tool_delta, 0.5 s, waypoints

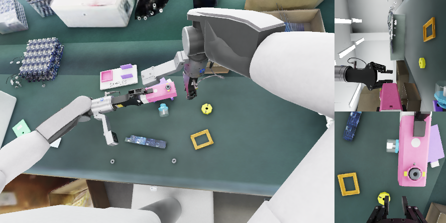R -42 604 286, -18 98 -1, -15 -1 99, 24. L -173 608 290, 99 -1 16, 1 100 1, 40. Camera 737, -17 92 34, 98 18 0

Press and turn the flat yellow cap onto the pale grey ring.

R423474559508500465499 L500500500500500500488
